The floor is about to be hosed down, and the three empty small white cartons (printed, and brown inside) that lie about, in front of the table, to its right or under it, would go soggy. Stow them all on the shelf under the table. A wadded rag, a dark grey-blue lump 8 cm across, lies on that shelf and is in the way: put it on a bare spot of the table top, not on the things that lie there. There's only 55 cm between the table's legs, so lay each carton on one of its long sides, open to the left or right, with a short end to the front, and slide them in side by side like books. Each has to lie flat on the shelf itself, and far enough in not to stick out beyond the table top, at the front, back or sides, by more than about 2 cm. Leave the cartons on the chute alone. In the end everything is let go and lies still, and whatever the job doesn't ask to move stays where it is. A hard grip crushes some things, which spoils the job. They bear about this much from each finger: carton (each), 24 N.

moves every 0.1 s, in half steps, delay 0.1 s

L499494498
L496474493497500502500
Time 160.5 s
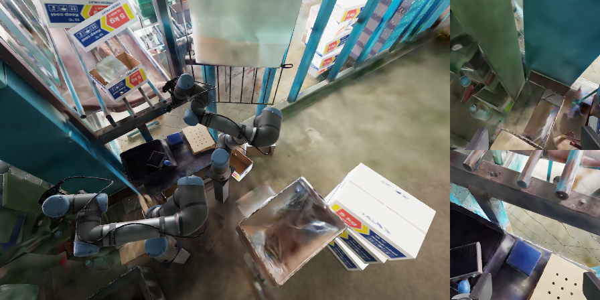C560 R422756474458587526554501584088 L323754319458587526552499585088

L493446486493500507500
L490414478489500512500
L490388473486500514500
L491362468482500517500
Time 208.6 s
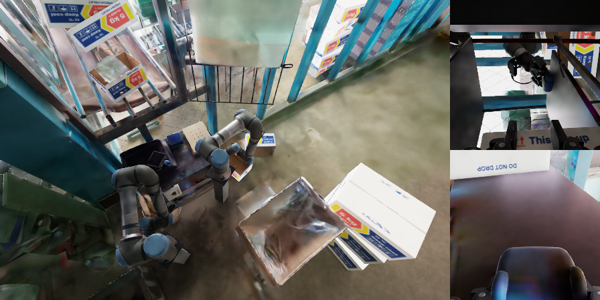C560 R463943469417550476472500596067 L409911375559508580495600493036

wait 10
R500488500
R500462500
R500450500
R501466502
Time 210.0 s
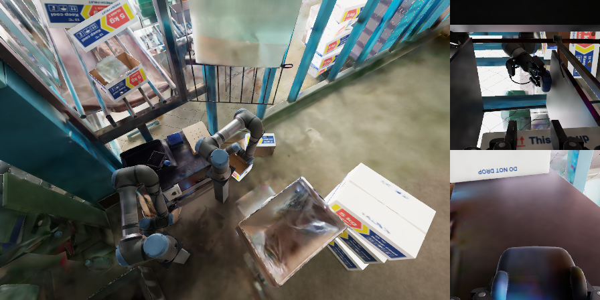C560 R462940468417550476472500596067 L409911375559508580495600493036

R501490502
hold
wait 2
R507492507497506499500
R527470523489522502500
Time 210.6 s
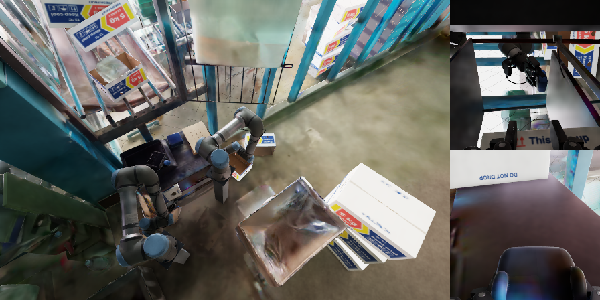C560 R462937469417550476472500596067 L409911375559508580495600493036

R558440543481544503500
R589410561471566507500
R617388568463582510500
R640374566458592516500
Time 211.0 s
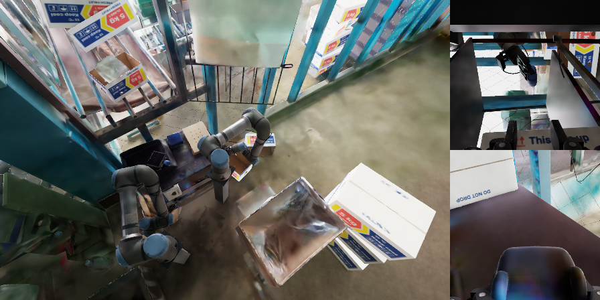C560 R474926477411546495501512599067 L409911375559508580495600493036

R655368553457596522500
R660372535460594527500
R654380518464588529500
R638396505471576529500
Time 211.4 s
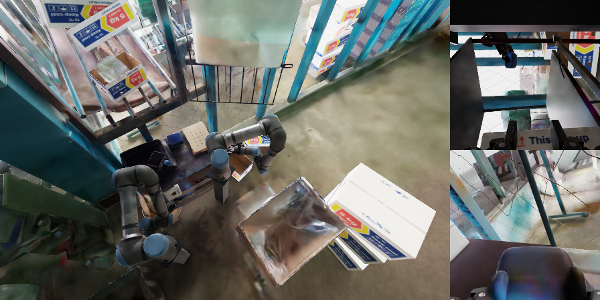C560 R501903486415538536551540576067 L409911375559508580495600493036

R606418497479558523500
R568448493488538515500
R528476496494516506500
R506492498
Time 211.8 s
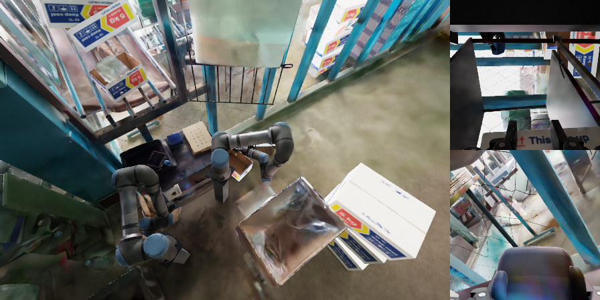C560 R518890485427534559566556550067 L409911375559508580495600493036

hold
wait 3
R494488506
R482460524498498501500
R458418549497494502500
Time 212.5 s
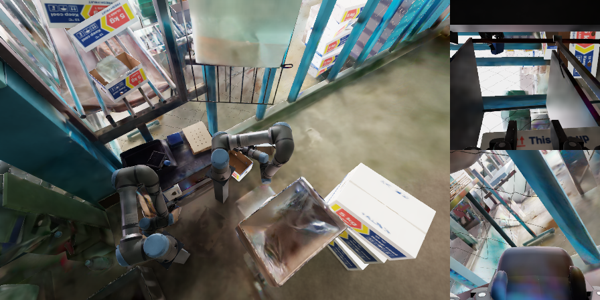C560 R518888486427534559566556550067 L409911375559508580495600493036

R425378571494490502500
R387348580494488502500
R346328576495486503500
R311318558499486506500
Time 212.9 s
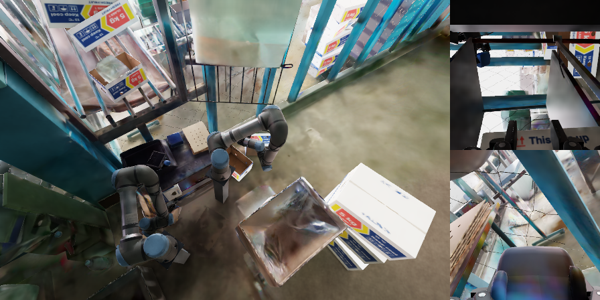C560 R503866498423535554562559552067 L409911375559508580495600493036

R286320532500484507500
R278332498498484508500
R284350468498482508500
R310376449499486510500
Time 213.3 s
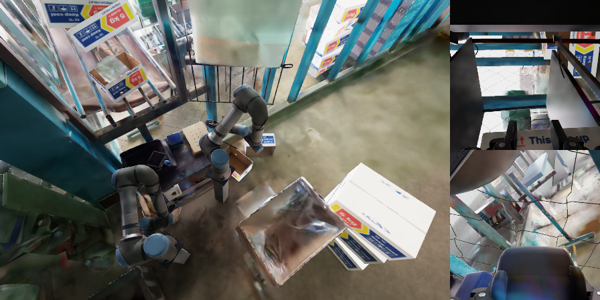C560 R466834503417532545554562557067 L409911375559508580495600493036

R353408444501488509500
R409446460500492507500
R461476481
R491494497
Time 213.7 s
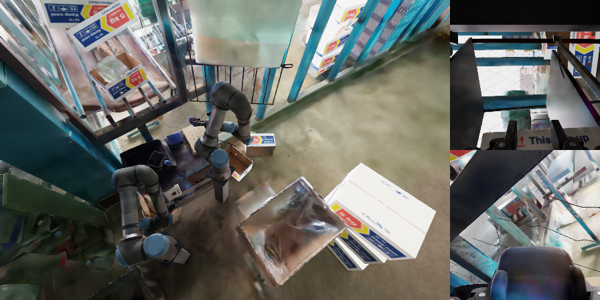C560 R441819494412527539547564561067 L409911375559508580495600493036

hold
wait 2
R491506489502494496500
R467520462510478486500
R437542419522452476500
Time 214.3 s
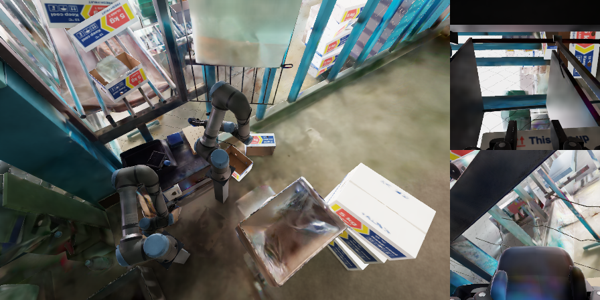C560 R440819493411528537546563562067 L409911375559508580495600493036

R418564379534426465500
R418580348544406461500
R432590329553392460500
R456594325556384465500
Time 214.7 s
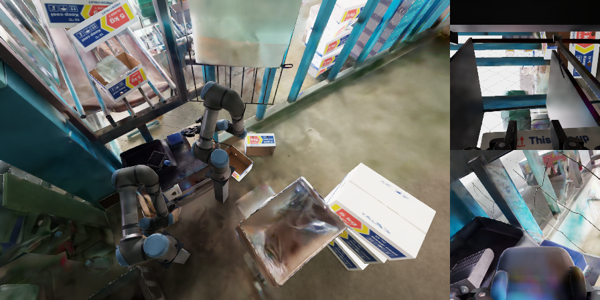C560 R426830471410543502521539590067 L409911375559508580495600493036

R483592336557382470500
R507586359551390476500
R520572389544404483500
R522556421534424490500
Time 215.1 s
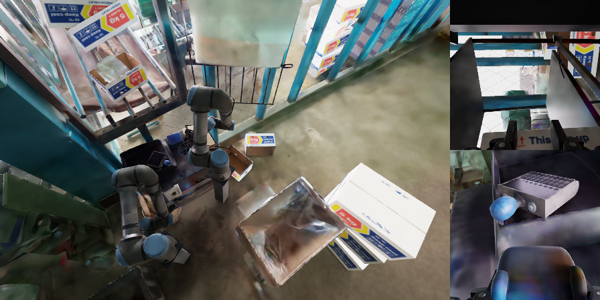C560 R423846442433564463458508590067 L409911375559508580495600493036

R515534454522450493500
R508516480509476496500
R503504498502494499500
hold
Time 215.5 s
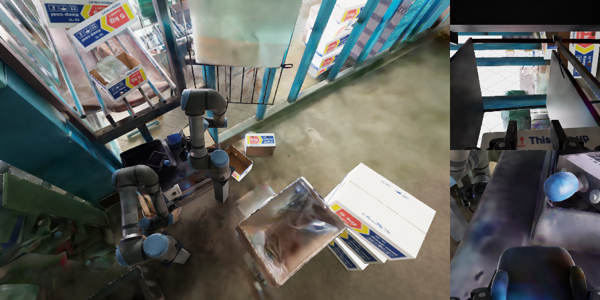C560 R426852434448572454433500575067 L409911375559508580495600493036

hold
hold
hold
R500516500
R500544500
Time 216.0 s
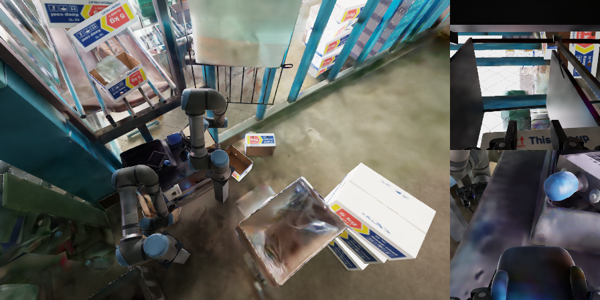C560 R426852434448572453433500575067 L409911375559508580495600493036

R500558500
R500538500
R500512500
hold
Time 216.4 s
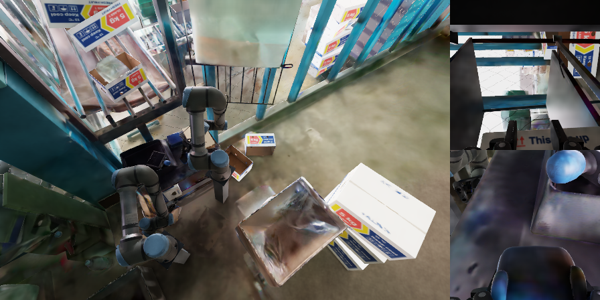C560 R426860434448572453433500575067 L409911375559508580495600493036

hold
hold
R500500500500500500521
R500500500500500500521
R500500500500500500521
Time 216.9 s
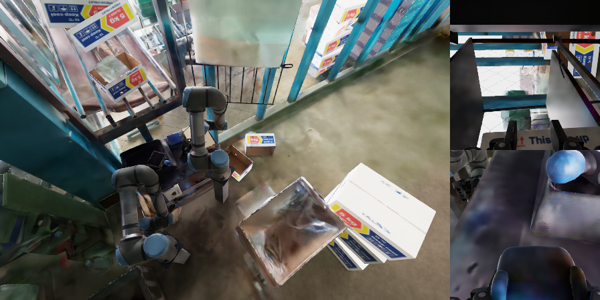C560 R426860434448572453433500575073 L409911375559508580495600493036

R500500500500500500509
hold
hold
hold
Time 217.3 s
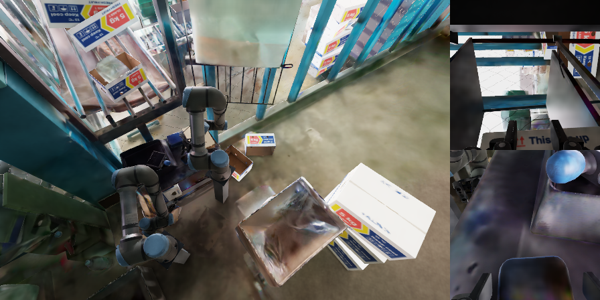C560 R426860434448572453433500575088 L409911375559508580495600493036

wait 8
R507482510
R524442525
R539404537
R537408531
R520448516
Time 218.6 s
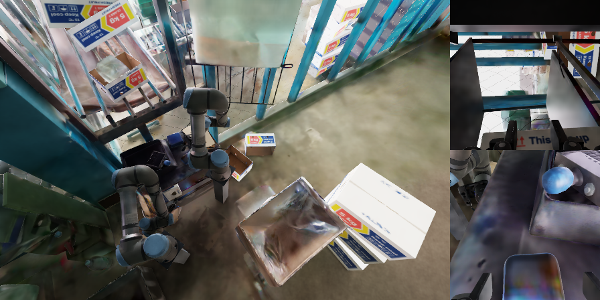C560 R430849438448572453434500575088 L409911375559508580495600493036

R507486503
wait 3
R503500508500504500500
R508498531498514501500
R519496564496530501500
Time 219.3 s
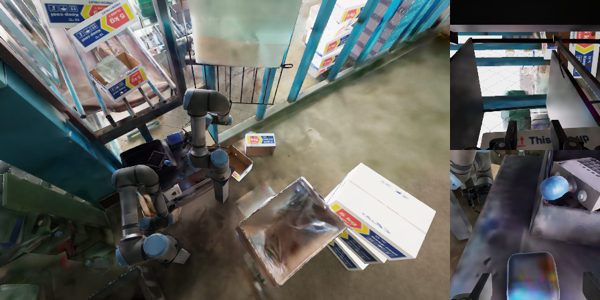C560 R432845440447572454435500576088 L409911375559508580495600493036

R534496598492546503500
R553494623491558504500
R573492639487568506500
R597492647487574506500
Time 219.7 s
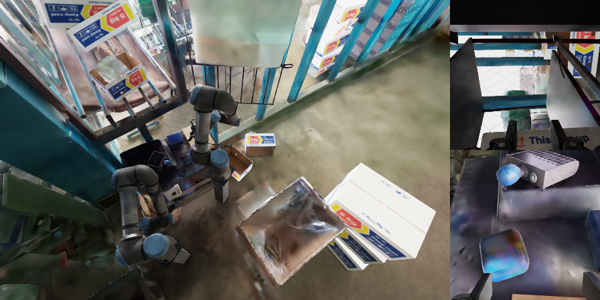C560 R439844458435569468459503591088 L409911375559508580495600493036

R622492644487580509500
R642492634488580511500
R655492618489578512500
R659494599491574511500
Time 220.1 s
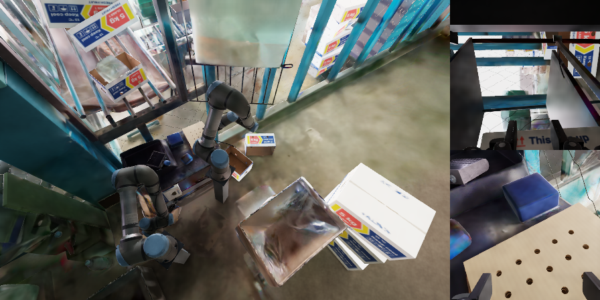C560 R457843480424564494500509600088 L409911375559508580495600493036

R654494573492566510500
R635496552492556510500
R609496534496542508500
R568498520497526507500
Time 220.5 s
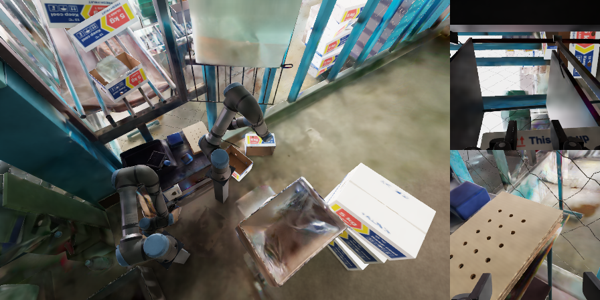C560 R487841496424559526543516589088 L409911375559508580495600493036

R532498508499512503500
R507500503
hold
hold
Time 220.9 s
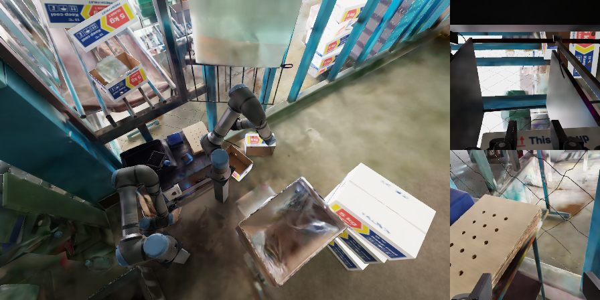C560 R493841497425558532550518585088 L409911375559508580495600493036

hold
R505508497500496500500
R523532485498488497500
R546566465498476494500
R569602442497466492500
R584632420498454494500
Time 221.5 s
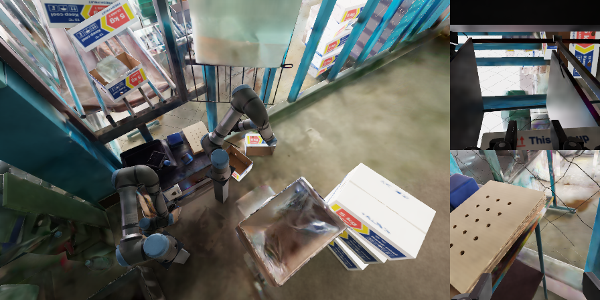C560 R498849494424560525542517589088 L409911375559508580495600493036

R593656398498444497500
R593670376499436503500
R584678355501432509500
R575682342503428515500
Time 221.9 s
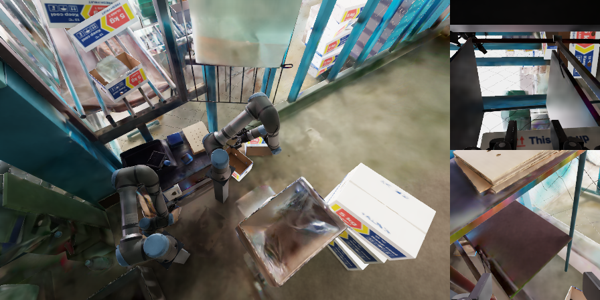C560 R514876475421561497509517598088 L409911375559508580495600493036

R561678335504428521500
R545666336506432527500
R529650344508438533500
R515630360508444533500
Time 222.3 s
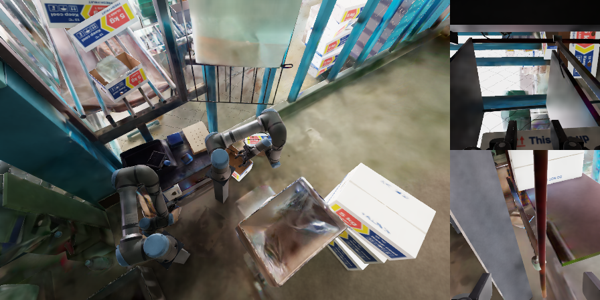C560 R525904449422553467469514594088 L409911375559508580495600493036

R505606384507454532500
R499578412505466526500
R497548445504480517500
R498520475502490506500
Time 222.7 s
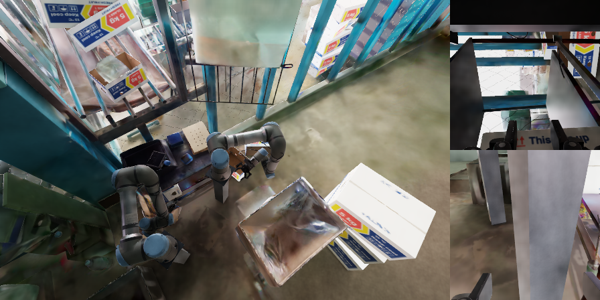C560 R526926426427539445440500580088 L409911375559508580495600493036

R498504494
hold
hold
hold
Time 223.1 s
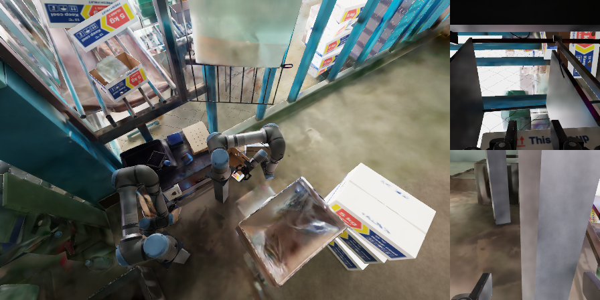C560 R526927424428539443437499578088 L409911375559508580495600493036

hold
R499506503503496501500
R497520514509488496500
R493542529519472492500
R489564545531458489500
R489580560540442488500
R488592575547430488500
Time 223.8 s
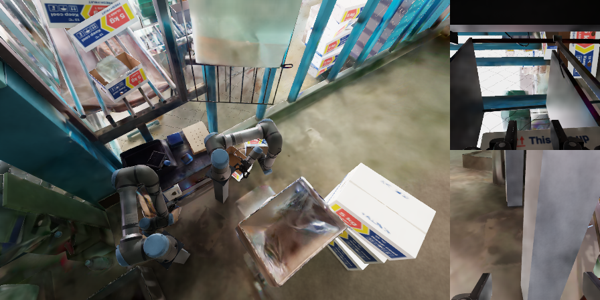C560 R525935429441550436424492564088 L409911375559508580495600493036

R485600589550418488500
R482602603552410492500
R475600615552404495500
R468592625550402496500
